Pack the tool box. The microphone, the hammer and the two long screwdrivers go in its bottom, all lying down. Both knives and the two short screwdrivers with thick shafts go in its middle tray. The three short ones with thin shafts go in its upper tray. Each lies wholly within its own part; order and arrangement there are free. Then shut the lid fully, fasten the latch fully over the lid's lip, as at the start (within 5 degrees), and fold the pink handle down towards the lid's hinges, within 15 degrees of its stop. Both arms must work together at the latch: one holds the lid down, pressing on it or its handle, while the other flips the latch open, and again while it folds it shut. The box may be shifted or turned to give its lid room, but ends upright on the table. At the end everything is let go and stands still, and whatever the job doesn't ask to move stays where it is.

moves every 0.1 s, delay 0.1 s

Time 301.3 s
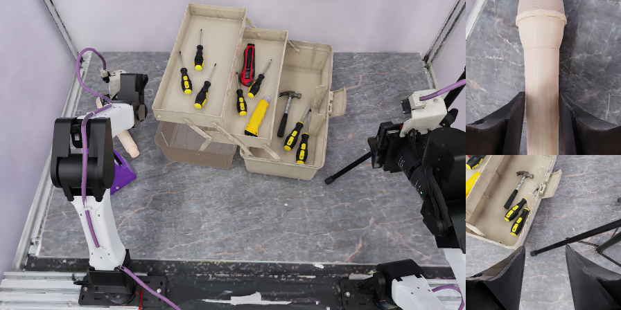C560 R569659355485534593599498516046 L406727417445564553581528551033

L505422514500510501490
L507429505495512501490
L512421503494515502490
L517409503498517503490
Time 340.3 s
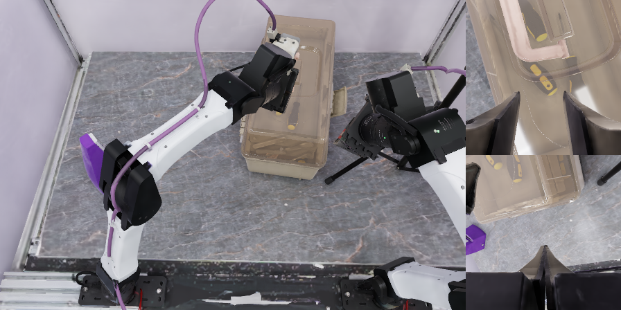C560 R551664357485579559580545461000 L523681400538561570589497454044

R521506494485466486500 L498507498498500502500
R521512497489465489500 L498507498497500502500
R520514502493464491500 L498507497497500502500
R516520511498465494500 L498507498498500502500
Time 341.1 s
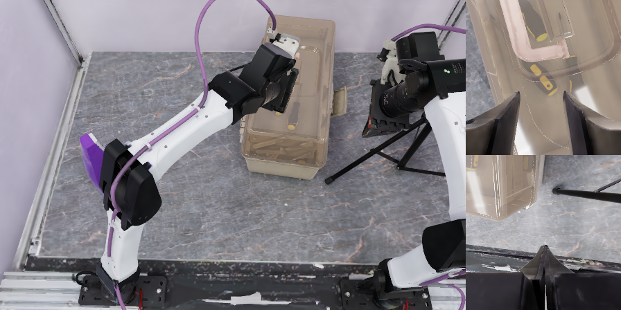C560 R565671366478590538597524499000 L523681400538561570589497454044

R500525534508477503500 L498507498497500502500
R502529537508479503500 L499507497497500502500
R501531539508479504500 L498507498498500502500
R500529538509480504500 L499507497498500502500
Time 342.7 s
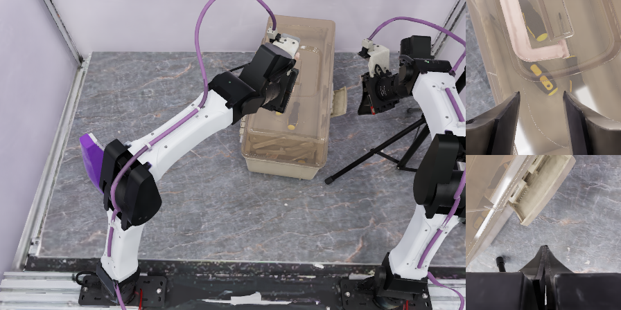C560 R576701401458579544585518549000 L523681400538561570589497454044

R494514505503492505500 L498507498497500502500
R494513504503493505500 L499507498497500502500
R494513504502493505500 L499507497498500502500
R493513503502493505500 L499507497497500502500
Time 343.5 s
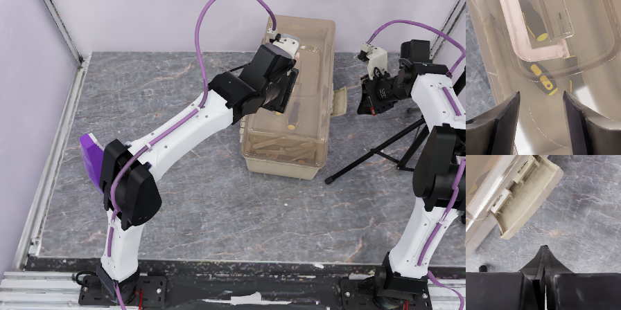C560 R577705405455577545582516554000 L523681400538561570589497454044

R491506496500495504500 L499507497497500502500
R492506496499496505500 L499507498497500502500
R492506496499496505500 L498507498497500502500
R493506496499496504500 L498507498497500502500
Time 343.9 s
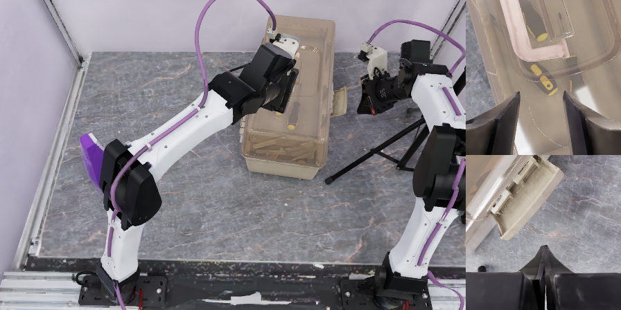C560 R577706405454577545582516555000 L523681400538561570589497454044

R494504497499497503500 L499507497497500502500
R496502498 L499507497497501502500
L499507497497501502500
L499507498497500502500
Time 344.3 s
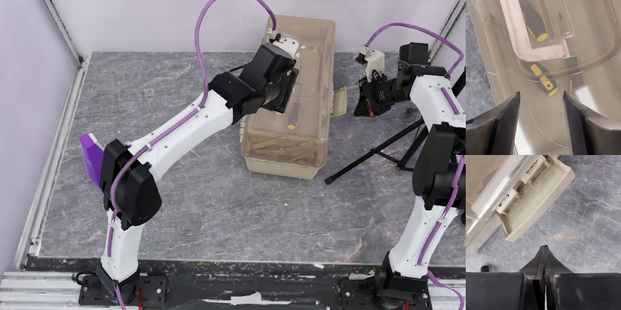C560 R575707404450575543579519558000 L523681400538561570589497454044

L499507497497501502500
L499507497497501502500
L499507497497500502500
R496504503 L500509497497501502500
R492508506 L500512497497501502500
R485509507 L499512497497500502500
R479510506 L499512497497500502500
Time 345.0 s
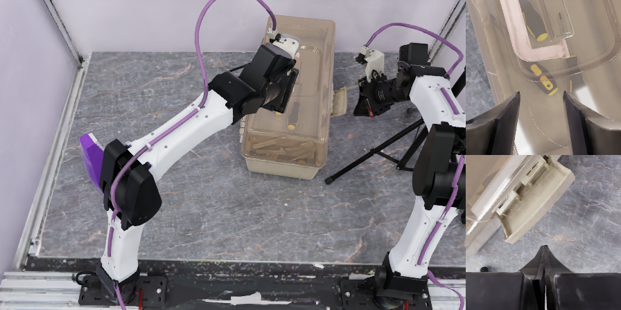C560 R575708405450575544579519558000 L523681400538561570589497454044

R476498504 L499512497497501502500
R479487504 L499511498497500502500
R487485504 L499512497497501502500
R490482505501503499500 L500512497497501502500
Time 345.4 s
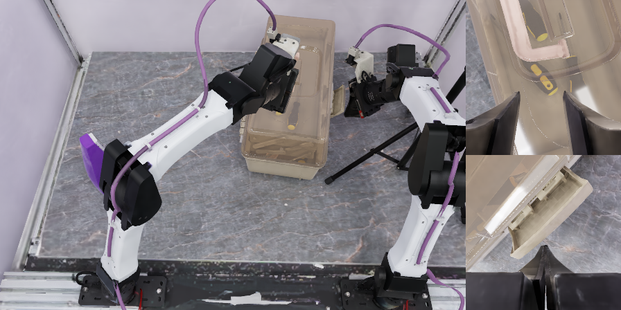C560 R569709406449575542578520559000 L523681400538561570589497454044

R492482504501503499500 L499512497497501502500
R489481504 L499511497497501502500
R486479504 L499512497497501502500
R483478505 L500512497497501502500
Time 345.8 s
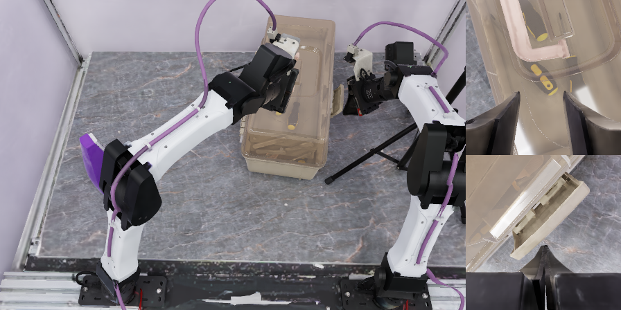C560 R568708406450575543579520558000 L523681400538561570589497454044

R482478505 L500512497497501502500
R484480504 L500512497497501502500
R484481504 L499512497497501502500
R485483503 L500512497497501502500
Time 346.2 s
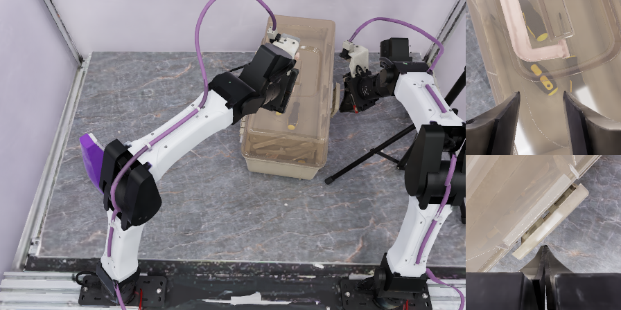C560 R565706407450575543579520558000 L523681400538561570589497454044

R486483504 L500512497497501502500
R490484503 L500511497497501502500
R492486504 L499511497497501502500
R493487504 L499511497497501502500
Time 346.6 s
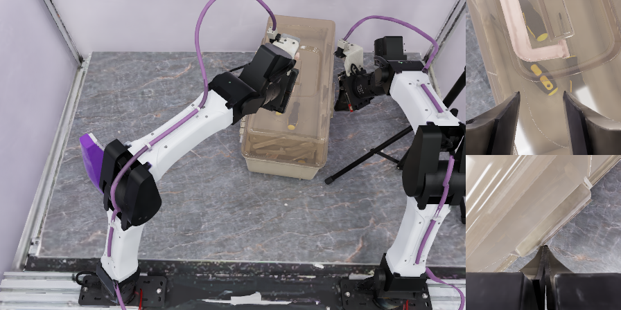C560 R562705407449575542578520559000 L523681400538561570589497454044

R493487504 L500512497497501502500
R493487504 L500512497497501502500
R493487504 L500512497497501502500
R493487503 L499512497497501502500
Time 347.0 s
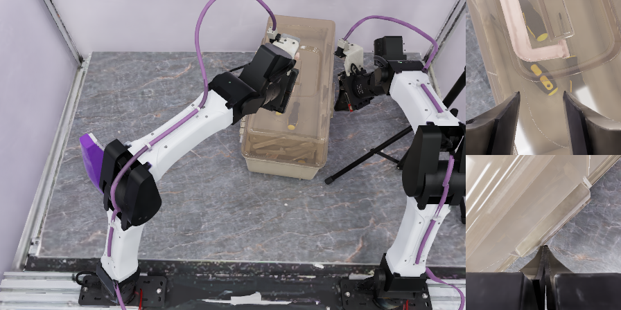C560 R562704407450575543579520558000 L523681400538561570589497454044

R493488503 L500512497497501502500
R493491502 L500512497497501502500
R493492501 L500512497497501502500
R493493501 L499512497497501502500
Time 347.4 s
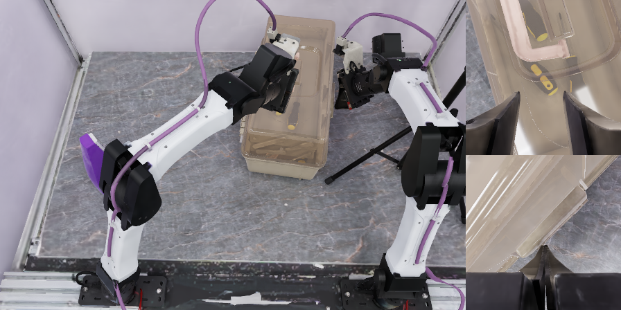C560 R562703408453577544581518556000 L523681400538561570589497454044

R494493501502498502500 L499512497497501502500
R494493501502498502500 L500512497497501502500
R494493501502498502500 L500512497497501502500
R494494501502498502500 L500512497497501502500
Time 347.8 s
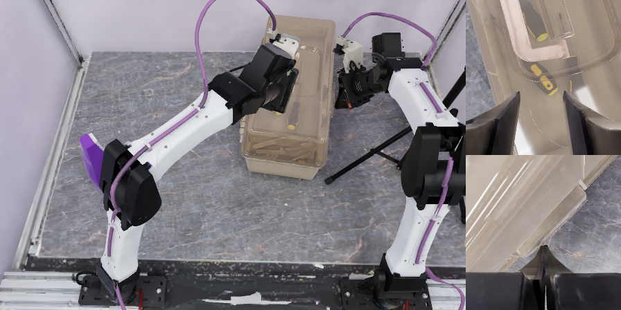C560 R562703408453577544581518555000 L523681400538560570589497454044

R494495501502498502500 L499512497497501502500
R494495501 L499511497497501502500
R494495501 L500511497497501502500
R495495501 L500511497497501502500
R495495501 L500512497497501502500
R495495501 L500512497497501502500
R495495501 L500511497497501502500
R495495501 L499512497497501502500
R495495501 L499512497497501502500
R496496501 L500512497497501502500
R497497500 L500512497497501502500
R497497500 L501511497497501501500
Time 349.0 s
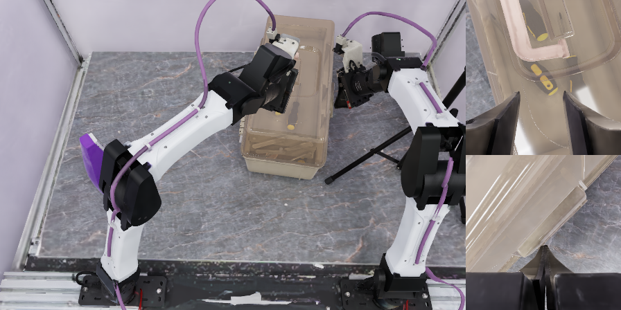C560 R562703408453576544581518556000 L523681400537561570589497455044

R497497500 L501511497497501501500
R497498500 L501512497497501501500
R498499500 L501511497497501501500
R498499500 L501511497497501502500
R498500500 L501511497497501502500
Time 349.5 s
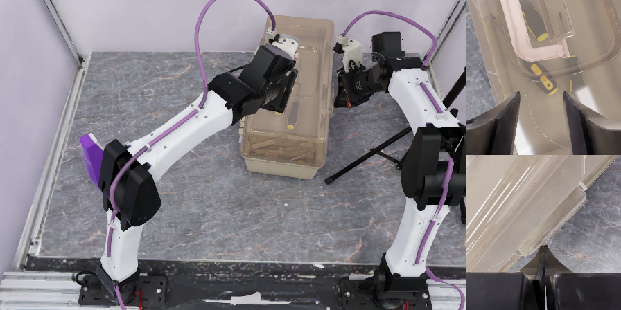C560 R562702408452576544581518556000 L523681400537560570589497455044

L501511498497501502500
L500511498497501502500
L500511498497501502500
L500511498497501502500
L500511498497501502500
L500511498497501502500
L501511497497501502500
L501511498497501502500
R508493498 L501511497497501502500
R517487497 L500511498497501502500
R526481495 L500511498497501502500
R535477493 L500511498497501502500
R536488491497503497500 L501511498497501502500
R544508489492507492500 L501511498497501502500
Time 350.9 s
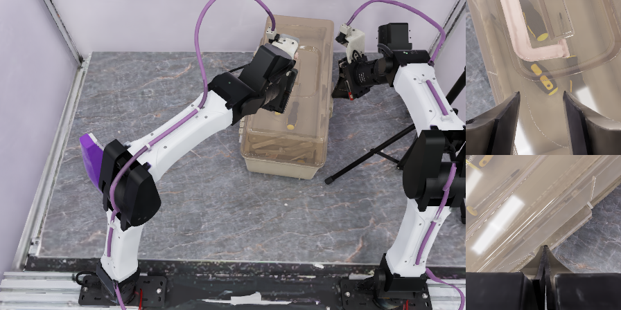C560 R558691410442567546574520565000 L523681400537560570589497455044

R545525488488510489500 L501511498497501502500
R545532489487510488500 L500511498497501502500
R545533491488511488500 L500511498497501502500
R545532493488511487500 L500511498497501502500
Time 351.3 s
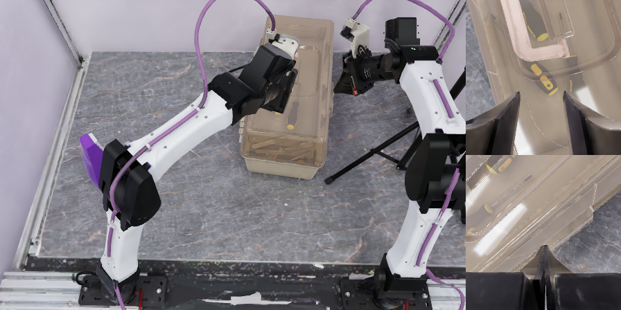C560 R558687408439565546572521567000 L523681400537560570589497455044

R542531494489511488500 L501511498497501502500
R534529494490510488500 L501511497497501502500
R523526496491507489500 L501511497497501502500
R514523497493505491500 L500511498497501502500
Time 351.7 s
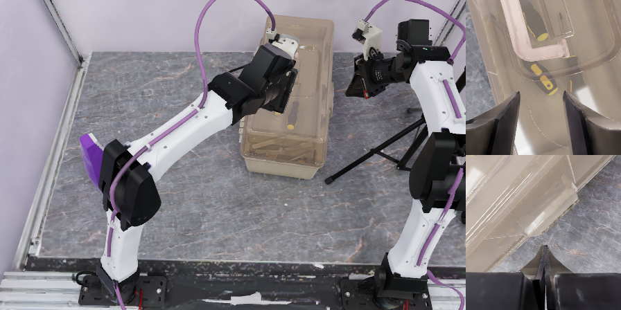C560 R567689407444569546576521561000 L523681400537560570589497455044

R509519499495504493500 L500511498497501502500
R506511501498503494500 L500511498497501502500
R504504501500502496500 L501511498497501502500
L501511498497501502500
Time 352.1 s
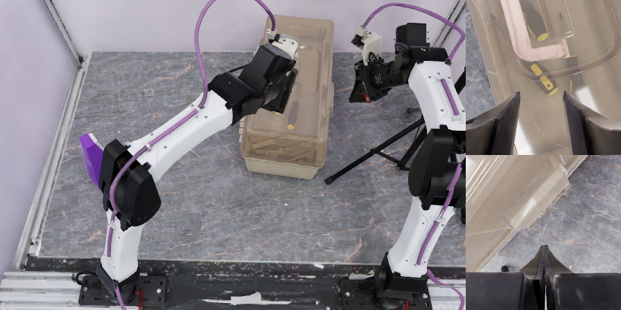C560 R570695406450574544579520558000 L523681400537560570589497455044

L501511498497501502500
R498499500 L500511498497501502500
R498497501 L500511498497501502500
R498496502 L500511498497501502500
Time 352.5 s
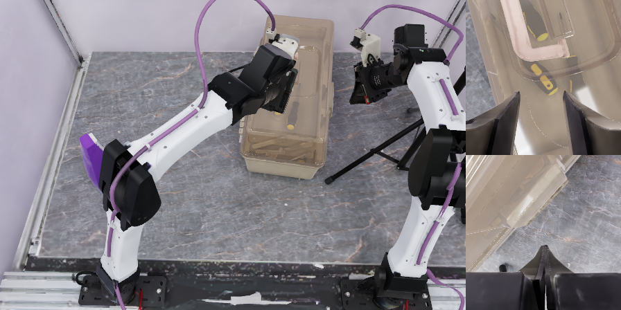C560 R570696406451576543580519557000 L523681400537560570589497455044

R499495502 L501511497497501502500
R499495502 L501511498497501502500
R499495502 L501511498497501502500
R499496501 L500511498497501502500
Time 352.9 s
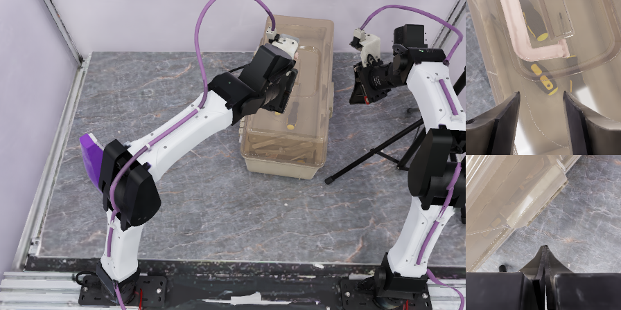C560 R570696406451576543580519557000 L523681400537560570589497455044

R499496501 L501511498497501502500
R499496500 L500511498497501502500
R499496500 L500511498497501502500
R499497500 L500511498497501502500
R501485492502504494540 L496493492497501502500
R503473484503507488540 L492476487497501502500
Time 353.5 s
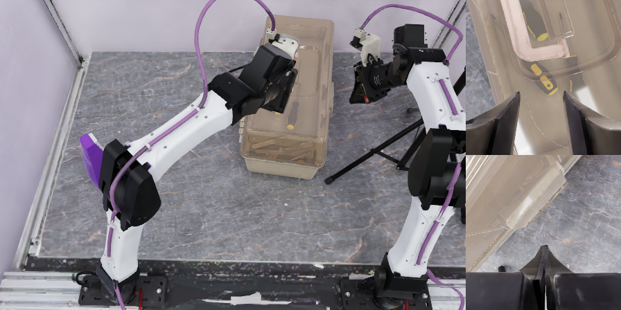C560 R570696406451576544580518557003 L523681400537560570589497455044

R504460474507512483533 L475465486497501502500
R506449467509515482500 L461456490
R504456465510516489500 L455452496502501498500
R502465470510515497500 L450447499505500496500
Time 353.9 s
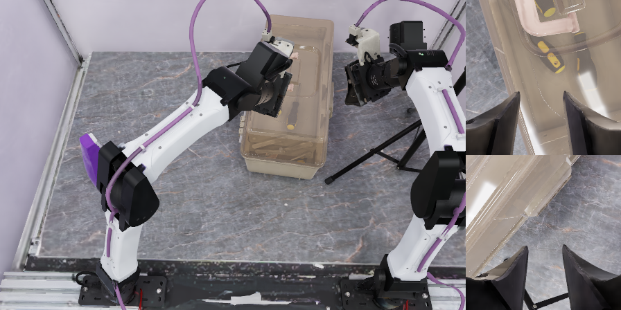C560 R568683399463576553584504553039 L515682394532570564590499456044

R500480475508513503500 L456444503508501494500
R501485477509512506500 L464441502512501491500
R501483478511511507500 L468438502514502489500
R502480477512510507500 L470439502515502489500
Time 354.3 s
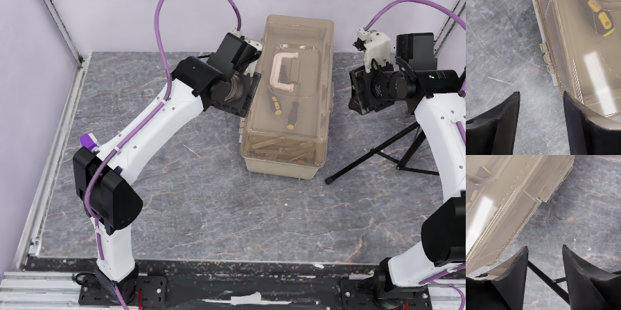C560 R566675388467571563589501545039 L497681390524579557591501460044

R505475475514512505500 L469441503516501489500
R508475474515514503500 L469445504516501489500
R510481473513515501500 L470451503516501490500
R508483471513515501500 L470455504516501490500
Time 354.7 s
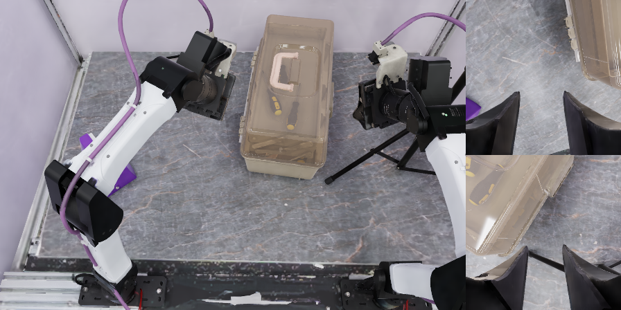C560 R566668377469560574592500538039 L483678386522581554593500463044

R507485470513515502500 L470458505517501491500
R506488471513515503500 L471460506517501491500
R510487471513515504500 L471460506518501491500
R515484472514516504500 L471460506519501492500
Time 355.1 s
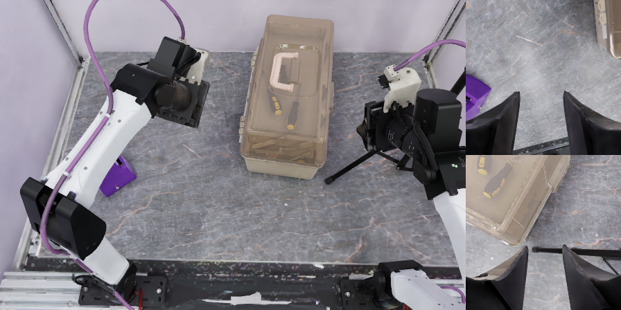C560 R565663364474548584595498531039 L470680381519584551594499467044

R518485474514516504500 L472461506519502492500
R516491486509513503500 L471461505519502493500
R512496498504510502500 L471461506519502494500
R510500509500508500500 L472463507519502494500
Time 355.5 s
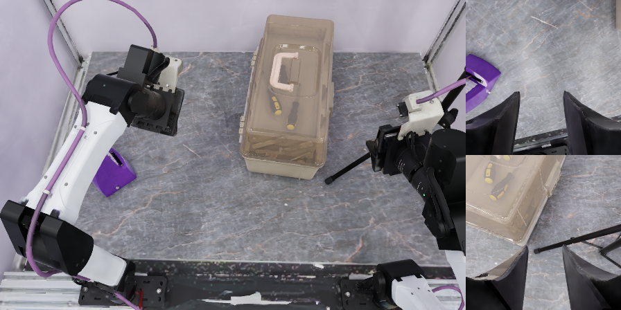C560 R567657353480533592597497522039 L457680375518585549596497471044

R507506513498507500500 L483463512520503495500
R507504511498506499500 L487465514520503495500
R506502509499506500500 L491465516521504496500
R505502508500504500500 L489466517521503496500
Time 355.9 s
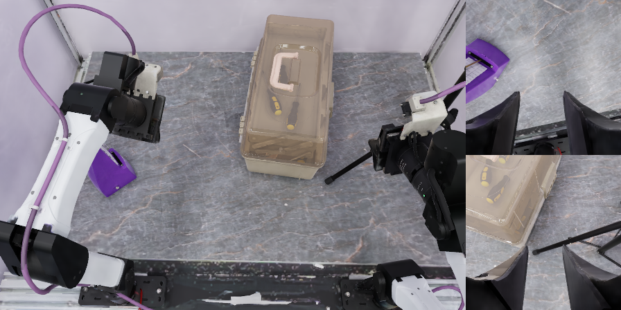C560 R568658353483534592598498519039 L449681371517586548596496473044

R503500506 L489465518521503497500
R502499503 L492464520522503497500
R501499501 L495464521522504498500
L496465522522504498500
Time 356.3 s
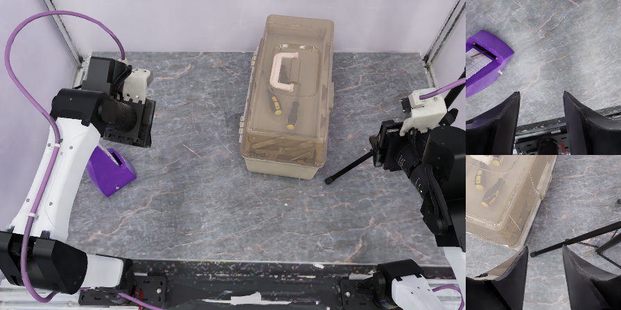C560 R569658355485534593599498516039 L444682369517587547597495475044

L496464522522504498500
L495464523522503498500
L495464523522503498500
L498464524522503498500
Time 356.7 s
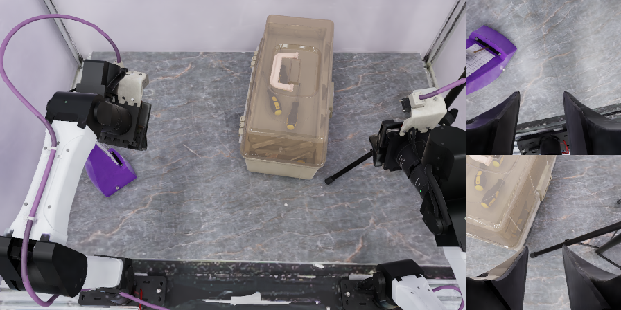C560 R569658355485534593599498516039 L441683367516587546597495475044

L500464525522503498500
L502464526523504498500
L502464527523504498500
L502463527523504498500
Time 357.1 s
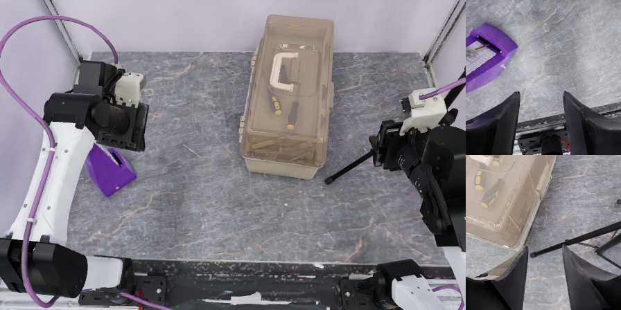C560 R569658355485534593599498516039 L441683367516588546597495475044

L502462528523503498500
L503463528523503498500
L503467529521502498500
L503473528517501499500
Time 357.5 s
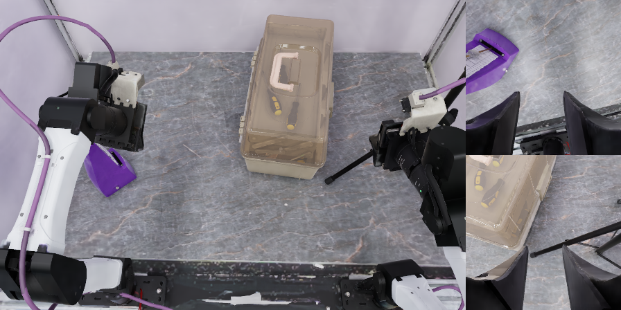C560 R569658355485534593599498516039 L441679367518584551596496472044

L502481525513500499500
L501488520509500499500
L501495514506500500500
L501498510503499500500
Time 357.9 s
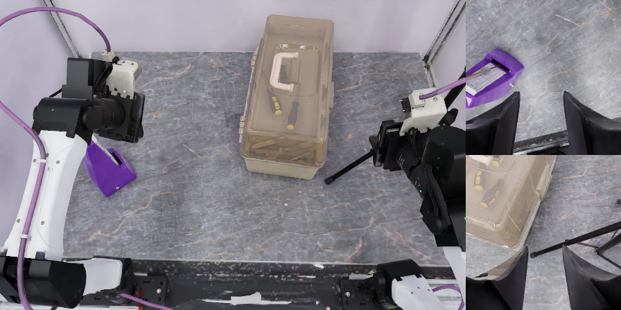C560 R569658355485534593599498516039 L441674372520578560596497471044

L500500506
L500502503
L500503501
L500502499
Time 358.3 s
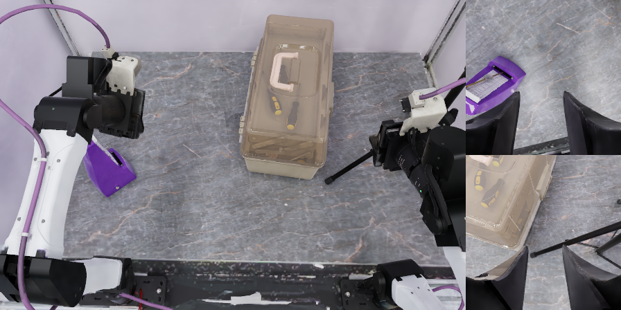C560 R569658355485534593599498516039 L442673374520576562596498471044

hold
hold
L499501498
hold
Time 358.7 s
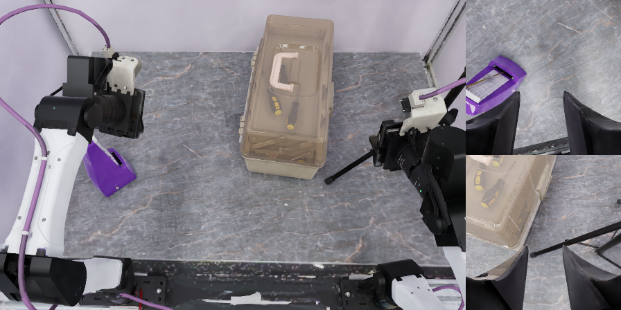C560 R569658355485534593599498516039 L441673375520576562596498471044

hold
hold
hold
hold
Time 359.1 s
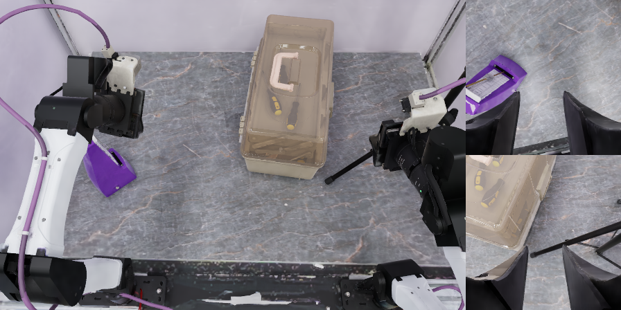C560 R569658355485534593599498516039 L441673375519576562596498472044

hold
hold
hold
hold
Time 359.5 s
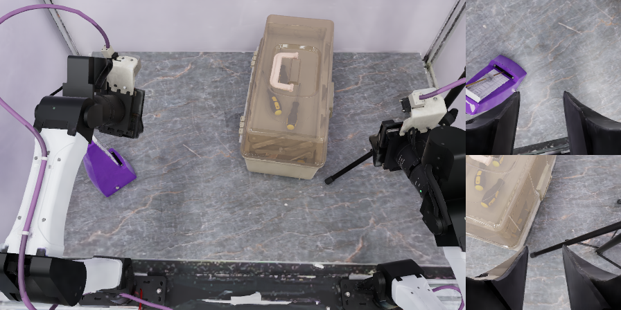C560 R569658355485534593599498516039 L441673375519576562596498472044

hold
hold
hold
hold
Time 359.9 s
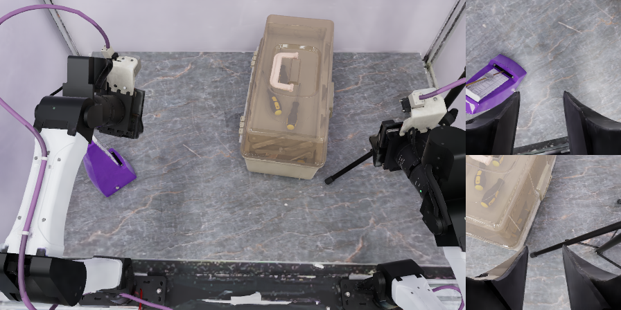C560 R569658355485534593599498516039 L441673374519576562596498472044

hold
hold
hold
hold
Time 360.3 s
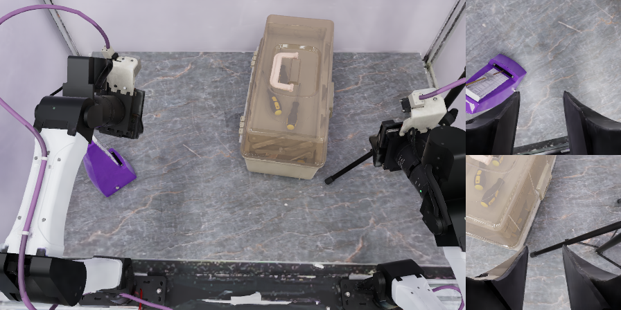C560 R569658355485534593599498516039 L441673374519577561596498472044

done
